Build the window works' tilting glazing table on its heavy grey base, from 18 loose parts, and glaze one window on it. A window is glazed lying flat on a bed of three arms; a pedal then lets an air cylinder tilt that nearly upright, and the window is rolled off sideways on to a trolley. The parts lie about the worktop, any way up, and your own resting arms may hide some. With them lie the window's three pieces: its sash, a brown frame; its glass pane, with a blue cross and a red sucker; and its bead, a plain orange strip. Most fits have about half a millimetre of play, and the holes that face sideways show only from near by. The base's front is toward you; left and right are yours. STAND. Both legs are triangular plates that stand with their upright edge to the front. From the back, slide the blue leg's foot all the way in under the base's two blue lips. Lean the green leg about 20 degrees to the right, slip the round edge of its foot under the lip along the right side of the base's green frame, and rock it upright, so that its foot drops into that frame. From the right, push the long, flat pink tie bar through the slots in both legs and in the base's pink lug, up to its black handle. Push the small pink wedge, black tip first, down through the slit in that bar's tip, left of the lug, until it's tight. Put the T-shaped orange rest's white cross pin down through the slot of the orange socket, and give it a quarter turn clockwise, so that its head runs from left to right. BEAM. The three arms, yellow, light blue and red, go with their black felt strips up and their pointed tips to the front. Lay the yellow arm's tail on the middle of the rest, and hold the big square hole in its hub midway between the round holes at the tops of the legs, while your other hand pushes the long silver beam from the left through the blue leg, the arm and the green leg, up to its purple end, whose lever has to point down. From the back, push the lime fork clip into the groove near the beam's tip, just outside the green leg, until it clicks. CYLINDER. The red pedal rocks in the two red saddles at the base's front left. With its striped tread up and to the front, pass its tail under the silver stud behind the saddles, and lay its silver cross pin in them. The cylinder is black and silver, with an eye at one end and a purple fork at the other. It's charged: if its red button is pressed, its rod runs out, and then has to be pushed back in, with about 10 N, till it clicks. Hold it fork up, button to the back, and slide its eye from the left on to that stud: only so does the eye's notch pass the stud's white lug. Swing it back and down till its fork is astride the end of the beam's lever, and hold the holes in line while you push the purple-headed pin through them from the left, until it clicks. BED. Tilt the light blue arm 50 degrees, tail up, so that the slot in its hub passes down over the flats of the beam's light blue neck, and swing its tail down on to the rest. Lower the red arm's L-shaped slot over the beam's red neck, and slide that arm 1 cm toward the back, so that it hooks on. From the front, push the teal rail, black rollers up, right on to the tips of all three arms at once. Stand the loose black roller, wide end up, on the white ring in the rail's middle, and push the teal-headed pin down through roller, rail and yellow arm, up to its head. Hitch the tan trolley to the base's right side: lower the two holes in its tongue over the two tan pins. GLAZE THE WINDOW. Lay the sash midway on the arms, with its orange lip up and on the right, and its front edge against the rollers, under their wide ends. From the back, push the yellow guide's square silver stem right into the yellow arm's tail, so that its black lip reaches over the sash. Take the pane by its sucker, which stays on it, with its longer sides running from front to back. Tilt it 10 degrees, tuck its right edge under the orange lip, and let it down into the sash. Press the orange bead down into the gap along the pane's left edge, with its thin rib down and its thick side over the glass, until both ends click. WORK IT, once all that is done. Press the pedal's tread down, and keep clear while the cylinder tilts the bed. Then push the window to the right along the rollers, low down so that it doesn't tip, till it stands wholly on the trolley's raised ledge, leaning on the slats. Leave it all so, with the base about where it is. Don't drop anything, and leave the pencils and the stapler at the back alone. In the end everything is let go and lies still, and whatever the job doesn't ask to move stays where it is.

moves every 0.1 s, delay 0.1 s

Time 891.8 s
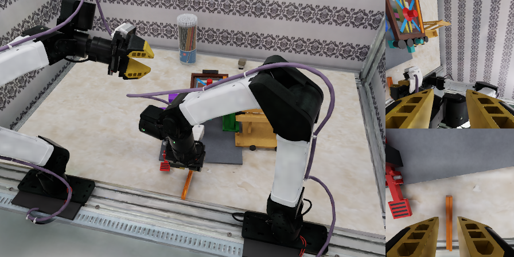C543 R490675399510596524597496476021 L468608427596528498527404490039

L501495502
L501496501
L500498501
hold
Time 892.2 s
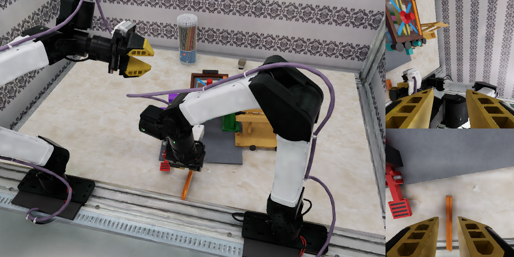C543 R490675399510596524597496476021 L468607427596527498526404489039

hold
R500503502501500502500
R500507503
R499510504502500504500
R498513505502500505500
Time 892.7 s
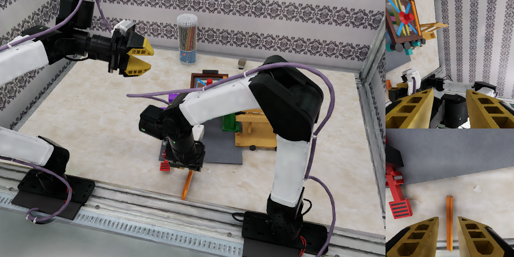C543 R490676400509596525597497476021 L468606427596527498526404488039

R500514505502499505500
R499513505502499505500
R498513504502499504500
R498512504501499504500
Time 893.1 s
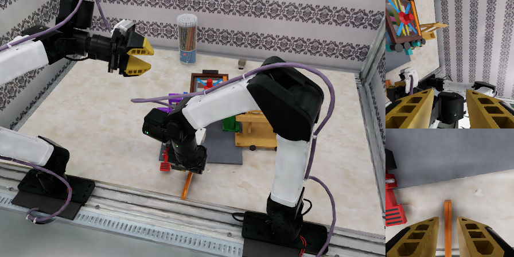C543 R491680400508596526597498476021 L468606427596526498526404488039

R498512504501499503500
R499513504
R500515503
R501517502
